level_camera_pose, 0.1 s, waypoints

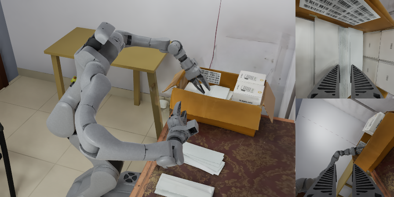R 160 931 1279, 19 0 98, 46 88 -9, 49. L 365 1136 1756, 60 76 -26, 71 -65 -26, 34. Base. Camera 1301, 0 56 83, 100 0 0
R540733570519500598546588491049 L591784689560576474571435474034 B500500500

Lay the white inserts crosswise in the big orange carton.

R540733570519500598547588491050 L588779690561574473570433474035
